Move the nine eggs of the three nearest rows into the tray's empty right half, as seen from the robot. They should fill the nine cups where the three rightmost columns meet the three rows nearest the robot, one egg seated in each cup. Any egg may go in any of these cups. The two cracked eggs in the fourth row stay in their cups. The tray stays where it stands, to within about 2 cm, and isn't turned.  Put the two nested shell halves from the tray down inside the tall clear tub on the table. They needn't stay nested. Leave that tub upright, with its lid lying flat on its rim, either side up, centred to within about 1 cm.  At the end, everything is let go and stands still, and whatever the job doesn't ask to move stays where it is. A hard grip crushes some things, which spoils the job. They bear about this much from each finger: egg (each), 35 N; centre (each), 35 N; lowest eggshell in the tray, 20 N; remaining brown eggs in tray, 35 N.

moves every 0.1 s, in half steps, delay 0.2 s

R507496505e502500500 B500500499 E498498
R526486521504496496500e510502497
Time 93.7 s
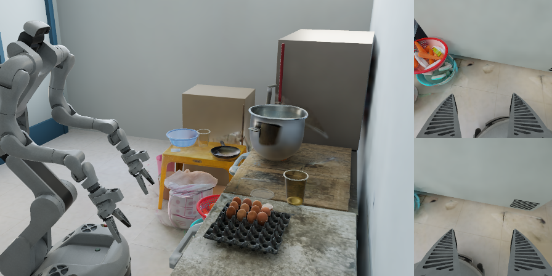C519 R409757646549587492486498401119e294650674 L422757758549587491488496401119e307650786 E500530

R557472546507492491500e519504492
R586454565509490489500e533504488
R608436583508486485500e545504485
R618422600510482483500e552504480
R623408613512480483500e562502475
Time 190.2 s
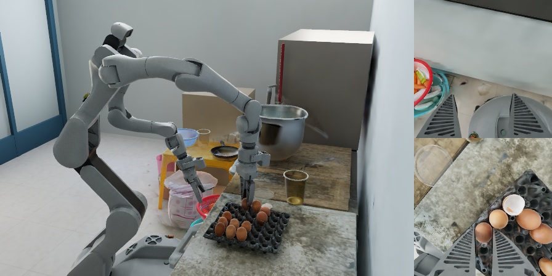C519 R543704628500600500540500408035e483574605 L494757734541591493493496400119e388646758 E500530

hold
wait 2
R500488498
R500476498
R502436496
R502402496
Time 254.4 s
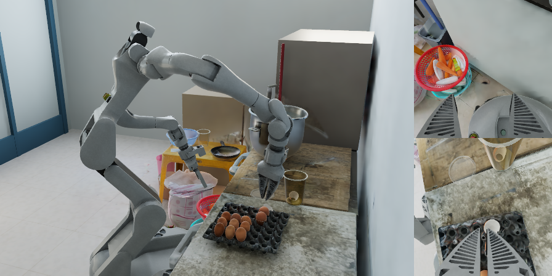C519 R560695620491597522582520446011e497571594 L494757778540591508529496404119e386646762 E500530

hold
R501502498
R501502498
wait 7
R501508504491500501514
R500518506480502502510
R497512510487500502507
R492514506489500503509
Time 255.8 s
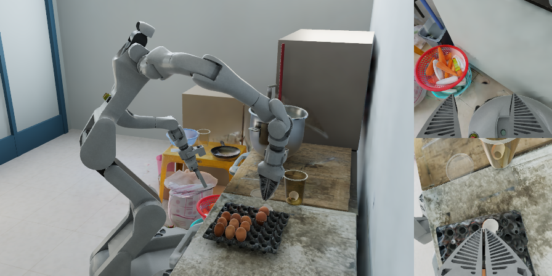C519 R561696620491598518581518444005e498570595 L494757778540591508529496404119e386646762 E500530

R498516506485502502509
R496514507489500503506
R493514504495498503500
R495514503
R497514503
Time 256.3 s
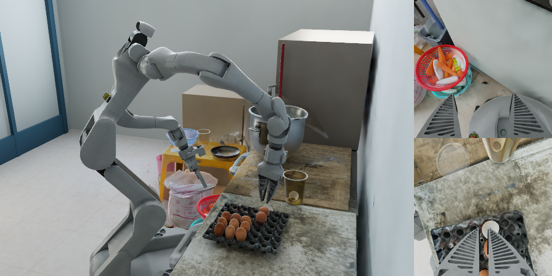C519 R561700621490599507581513443017e504569599 L494757778540591508529496404119e386646762 E500530

R501510504
R501508504
R503508505
R502508507
R502508507
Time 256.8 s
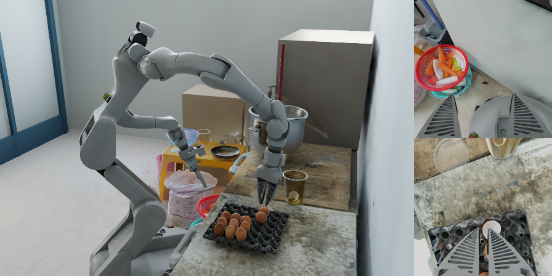C519 R560703621489599507581513443017e505571599 L494757778540591508529496404119e386646762 E500530

R501508504
R501506504
R503504505
R503504505
R503504505
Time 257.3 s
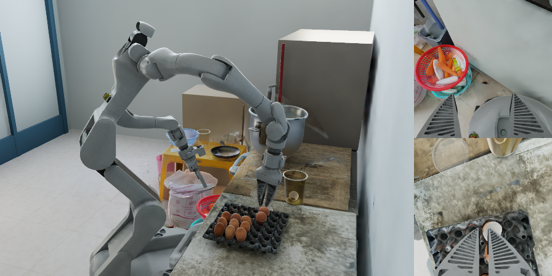C519 R559705621489599507581513443017e505572600 L494757778540591508529496404119e386646762 E500530

R503504505
R503504505
R502504507
R502502507
R503504505
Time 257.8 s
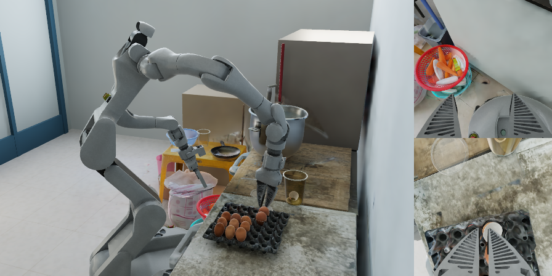C519 R559706621489599507581513443017e505572600 L494757778540591508529496404119e386646762 E500530

R503504505
R503504505
R503504505
R503504505
R503504505
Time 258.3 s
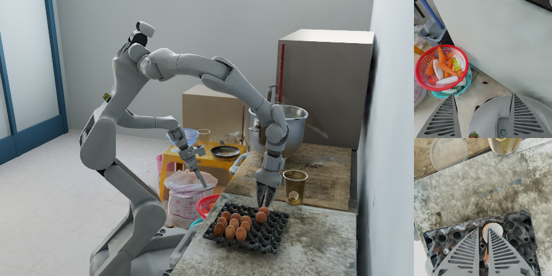C519 R559707621489599507581513443017e505573600 L494757778540591508529496404119e386646762 E500530

R505502506
R505500506
R502498507
R502498507
R502498507
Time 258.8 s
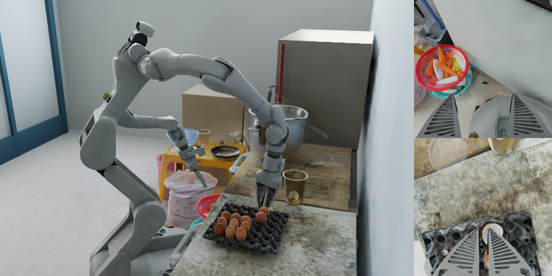C519 R559708621489599506581513443017e506573600 L494757778540591508529496404119e386646762 E500530

R503498503
hold
hold
R502500501500500500493
R500500500500500500493
hold
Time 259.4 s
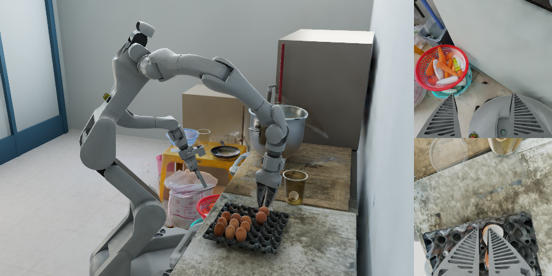C519 R559708622489599507581513443016e506573600 L494757778540591508529496404119e386646762 E500530

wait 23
R502498501
R502494501
R500492500
R500492500
R499496502
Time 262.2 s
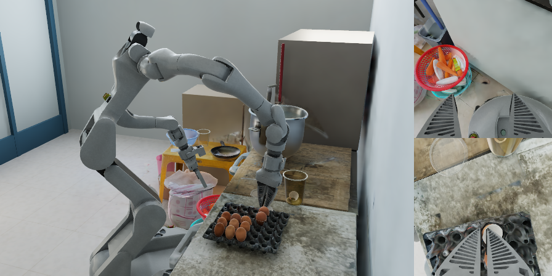C519 R560707622490599507581512443010e506573600 L494757778540591508529496404119e386646762 E500530

hold
hold
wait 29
R500500500500500500512
R500500500500500500512
R501500498500500500507
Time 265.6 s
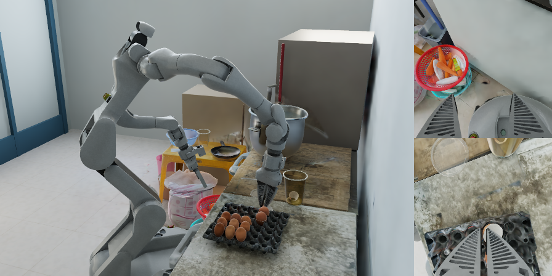C519 R560706622489599507581513443012e506572600 L494757778540591508529496404119e386646762 E500530

hold
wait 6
R500500500500500500492
R502500501500500500492
R500500500500500500495
hold
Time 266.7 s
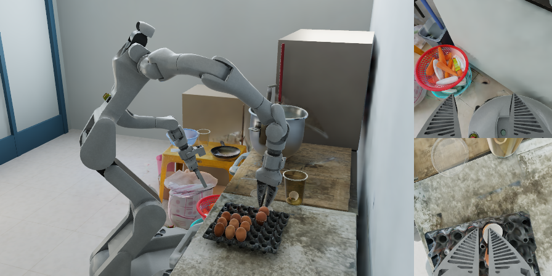C519 R560706622489599507581513443015e505572600 L494757778540591508529496404119e386646762 E500530

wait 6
R500502500500500500494
R500502500500500500494
hold
hold
hold
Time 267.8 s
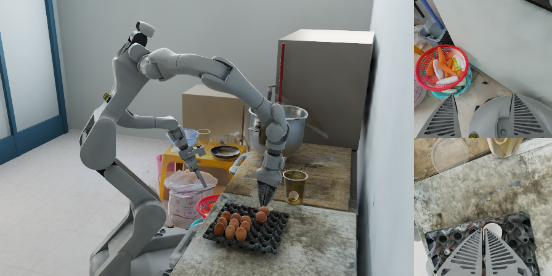C519 R560706622489599507581513443003e505572600 L494757778540591508529496404119e386646762 E500530

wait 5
R500494500
R500488500
R500478500
R502470501
R502464501
R502462501
R504474501
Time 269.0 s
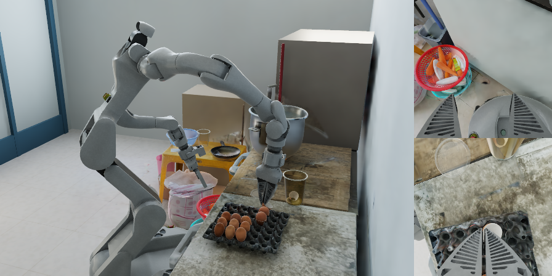C519 R559702622489599507581513443003e504571599 L494757778540591508529496404119e386646762 E500530

R504488501
R501496498
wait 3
R505462504
R511428512498498499500
R536414534499494496500
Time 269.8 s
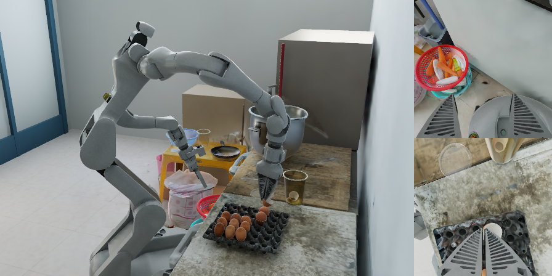C519 R560697622489599507581513443003e504568599 L494757778540591508529496404119e386646762 E500530

R550414547497490495500
R544442541497490495500
R531472528499494498500
R522486524500496500500
R520490523
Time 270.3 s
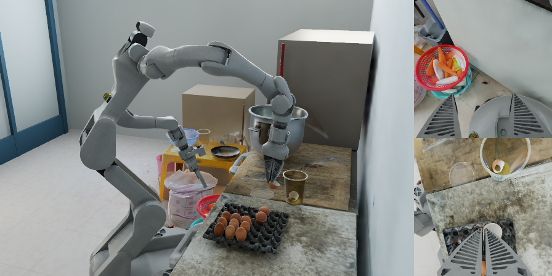C519 R567681629491599504584510447003e507560602 L494757778540591508529496404119e386646762 E500530

R521490527501496498500
R521490527501494498500
R521490525501494498500
R518492524
R518496524500496500500
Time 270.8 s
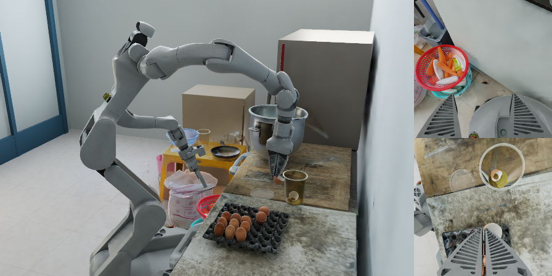C519 R572678634492600503586509450003e511559606 L494757778540591508529496404119e386646762 E500530

R519498527500494500500
R522500530500494500500
R520500529500494500500
R520500529499494497500
R520500529501494498500
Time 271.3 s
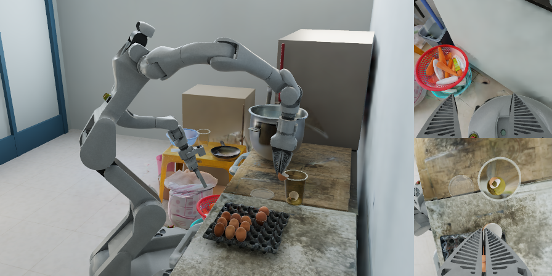C519 R577676638492600502588508453003e515558611 L494757778540591508529496404119e386646762 E500530

R521500527500494500500
R518500524
R518500524501496498500
R519502527501494498500
R523504528501494498500
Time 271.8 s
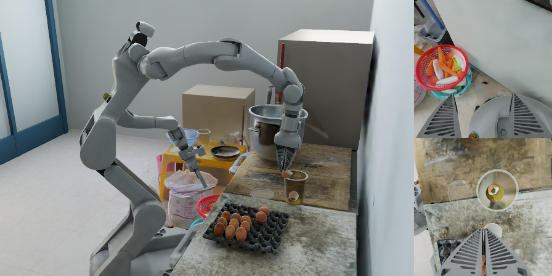C519 R582676643493600501590506456003e519559616 L494757778540591508529496404119e386646762 E500530

R522504530498494499500
R521504527498494499500
R520504529500494500500
R521504527501494498500
R518504524501494498500
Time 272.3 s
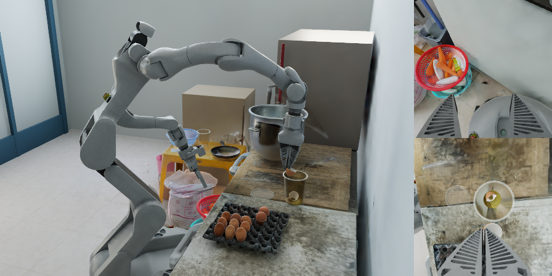C519 R587676649494600500591505460003e522560622 L494757778540591508529496404119e386646762 E500530

R516504522
R514504521
R514504521
R512504521
R511504520500496500500
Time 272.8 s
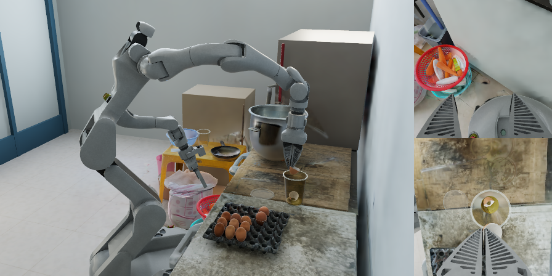C519 R591676652495600499592504461003e524562627 L494757778540591508529496404119e386646762 E500530

R509504519
R509504519
R509504517
R508504515
R506504514
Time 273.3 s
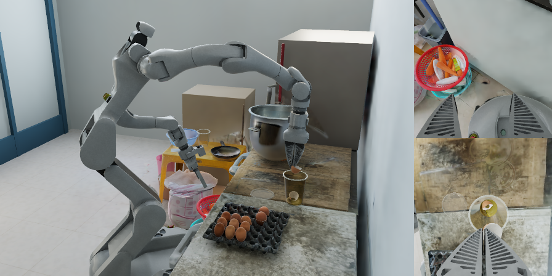C519 R594677655495600499593504462003e526563630 L494757778540591508529496404119e386646762 E500530

R506502514
R506502514
R506504514
R504504514
R502502513
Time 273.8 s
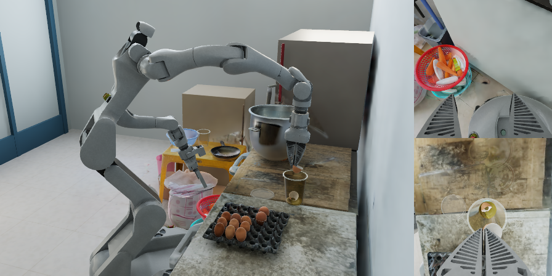C519 R595677656495600499593504462003e527565632 L494757778540591508529496404119e386646762 E500530

R503502511
R505502512
R505504512
R504504514
R502504513
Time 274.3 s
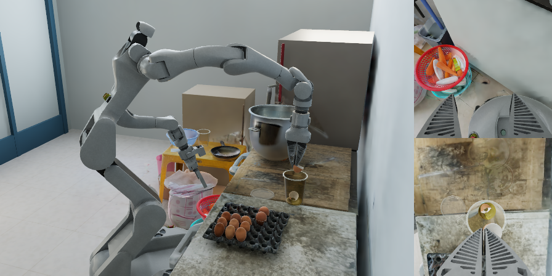C519 R596677657495600499593504462003e527565634 L494757778540591508529496404119e386646762 E500530

R502502513
R505502512
R505502512
R502504513
R500504513
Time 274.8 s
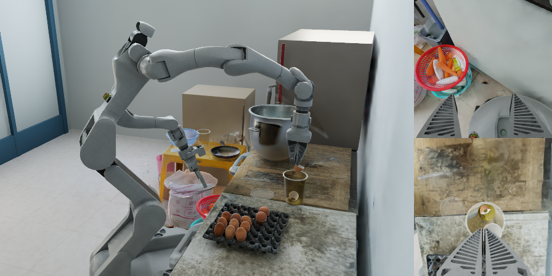C519 R597677658495600499593504462003e527566635 L494757778540591508529496404119e386646762 E500530

R501502511
R500502508
R500502508
R500502508
R500502508
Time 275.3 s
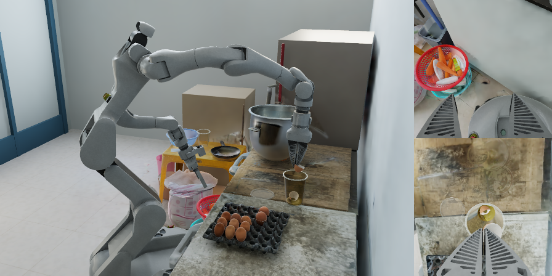C519 R598677659495600499593504462003e528567636 L494757778540591508529496404119e386646762 E500530

R500502506
R499502504
hold
hold
hold
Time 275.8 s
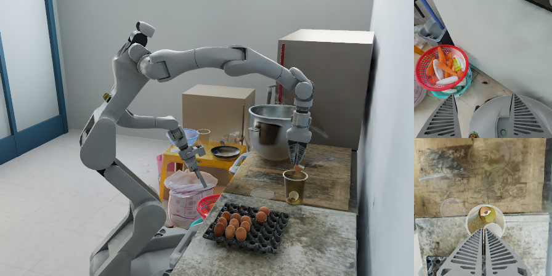C519 R597677660495600499593504463003e528567636 L494757778540591508529496404119e386646762 E500530

hold
R500512500
R499524502
R498532501
R497530503
R497530503
R497530503
R498532501
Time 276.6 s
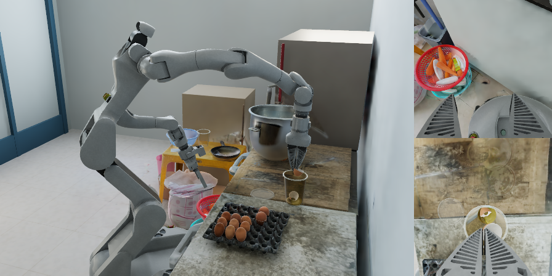C519 R597683660496600499593504463003e528570637 L494757778540591508529496404119e386646762 E500530

R498532501
R499520502
R499520504
R499526504
R497532503
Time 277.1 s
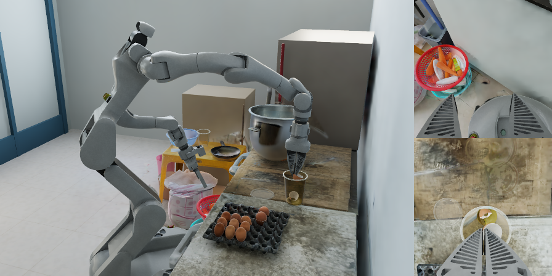C519 R597689660496600499593504463003e528575638 L494757778540591508529496404119e386646762 E500530

R498532501
R498520501
R499522502
R501526504
R497528503
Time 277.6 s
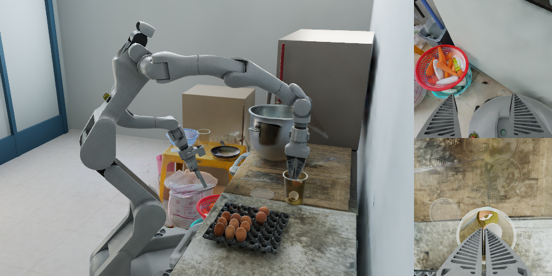C519 R597695660496600499593504463003e528579639 L494757778540591508529496404119e386646762 E500530

R497526503
R499518502
R498518501
R497518503
R499518504
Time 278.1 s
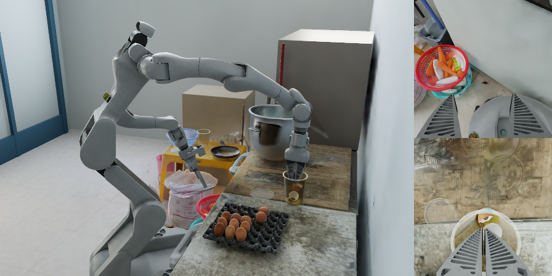C519 R597700660496600499593504463003e528583641 L494757778540591508529496404119e386646762 E500530

R499518504
R497516503
R497514503
R499508504
R499508504
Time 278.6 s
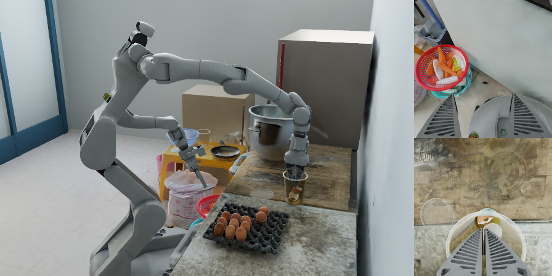C519 R597704660496600499593504463003e527587642 L494757778540591508529496404119e386646762 E500530

R499510504
R497512503
R497510503
R498508501
R498508501
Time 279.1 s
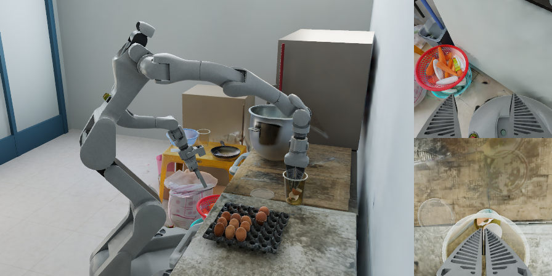C519 R597706660496600499593504463003e527589643 L494757778540591508529496404119e386646762 E500530

R497508503
R499506504
R499504504
R499506504
R498506501
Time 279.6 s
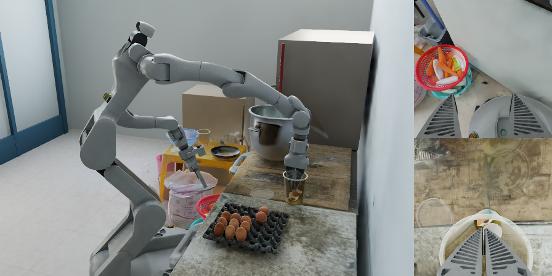C519 R597708660496600499593504463003e527590644 L494757778540591508529496404119e386646762 E500530

R498508501
R498508501
R499506502
R499504502
R499506502
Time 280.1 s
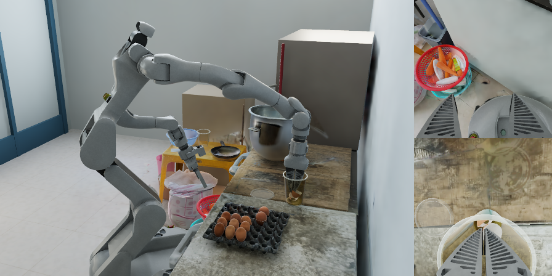C519 R597709660496600499593504463003e526592644 L494757778540591508529496404119e386646762 E500530

R498506501
R498504501500500500511
R499502502500500500511
R500500500500500500507
hold
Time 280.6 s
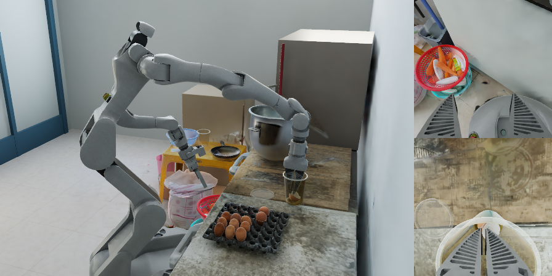C519 R597710660495600499593504464009e526593645 L494757778540591508529496404119e386646762 E500530

hold
hold
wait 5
R501492498
R501484498
R501466498
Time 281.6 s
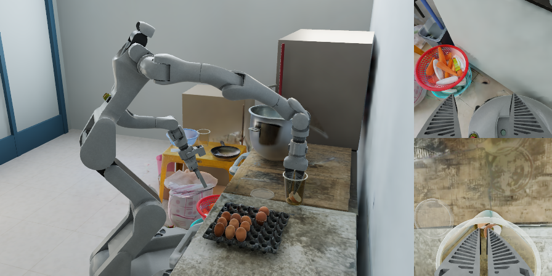C519 R597710661495600499593504464013e526592644 L494757778540591508529496404119e386646762 E500530

R501452496
R503430497
R503416497
R505408497
R506408495
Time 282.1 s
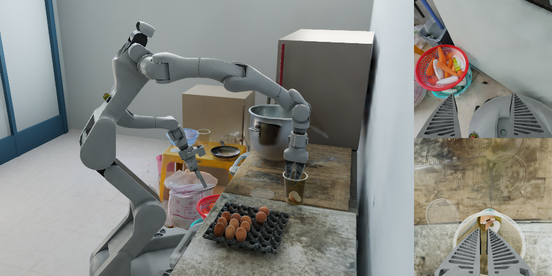C519 R596699661495600499593504464013e528582640 L494757778540591508529496404119e386646762 E500530

R506422495498500499540
R506436495498500499540
R501452496498500499540
R502462494500500500540
R500480494500500500540
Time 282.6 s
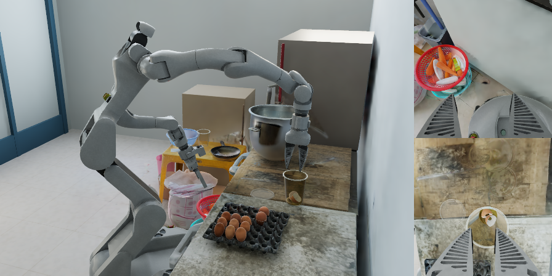C519 R597680661495600499593504464054e528569637 L494757778540591508529496404119e386646762 E500530

R502494494498500499540
R500502494498500499528
R502502494498500499513
R499500496
R499500496
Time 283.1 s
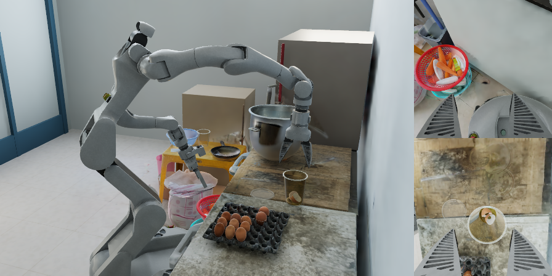C519 R597676661496600500593504464117e528566636 L494757778540591508529496404119e386646762 E500530

hold
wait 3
R499502498500496500500e501500498
R492506498498488499500e498494493
R483512501496478499500e496488486
R473514506494468498500e493480481
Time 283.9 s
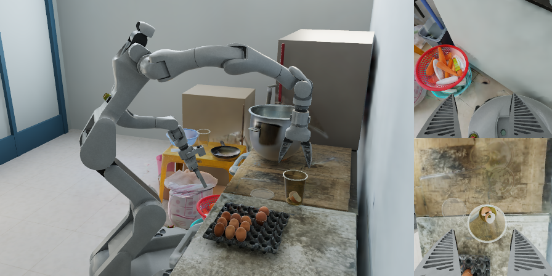C519 R596677660496600498594504465118e527565635 L494757778540591508529496404119e386646762 E500530

R463516512496460499500e491476474
R451518523498454499500e488474471
R441518534500450500500e487474469
R431516548504450501500e485474468
R425514554508452500500e483474468
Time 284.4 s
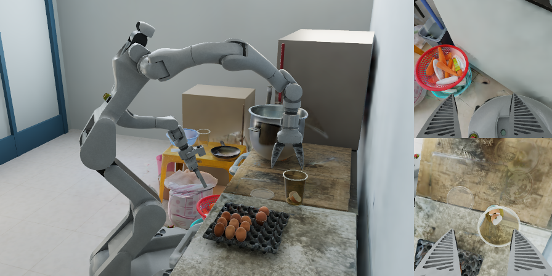C519 R587681662499600492600501498118e525560629 L494757778540591508529496404119e386646762 E500530

R424510556510456501500e482478469
R427506555510462501500e485482474
R440504544508470500500e489486482
R460500529506482502500e493492488
R483498514504492501500e495498494
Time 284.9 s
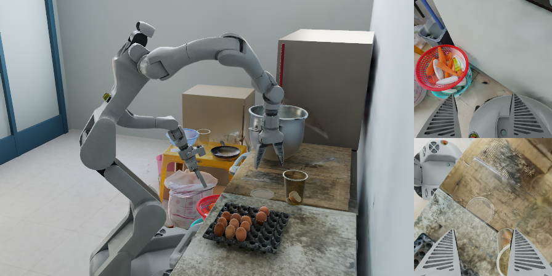C519 R569685674501600498594500535118e522555623 L494757778540591508529496404119e386646762 E500530

R496498505
hold
R499500504
R499502504
hold
hold
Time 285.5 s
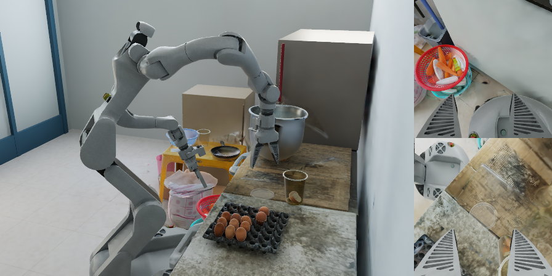C519 R566684676500600500592500540118e521554622 L494757778540591508529496404119e386646762 E500530

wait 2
R498510501
R498522501
R498526501
R499526502
R499526504
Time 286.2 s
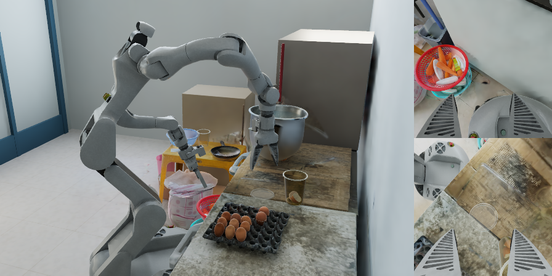C519 R566687676500600500592500540118e521555622 L494757778540591508529496404119e386646762 E500530

R499526504
R501526504
R501526504
R499526504
R499526504
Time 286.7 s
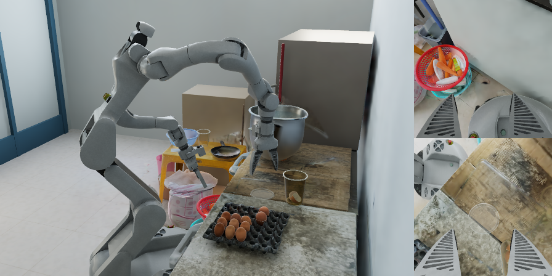C519 R566693676500600500592500540118e522559623 L494757778540591508529496404119e386646762 E500530

R501526504
R501526504
R499526504
R499526504
R499526504
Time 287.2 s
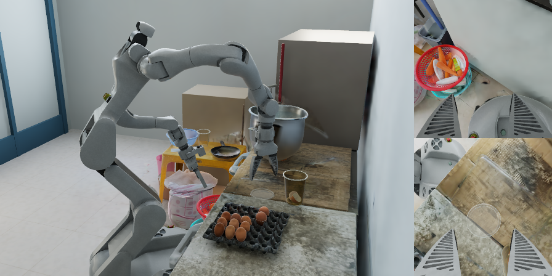C519 R566699676500600500592500540118e523562624 L494757778540591508529496404119e386646762 E500530

R501526504
R501526504
R499526504
R499526504
R499526504
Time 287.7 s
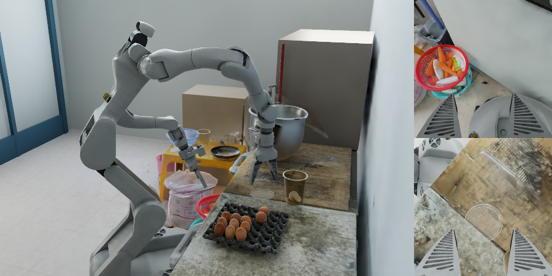C519 R566706676500600500592500540118e524567626 L494757778540591508529496404119e386646762 E500530

R499526504
R498526506
R500526506
R501526504
R499526504
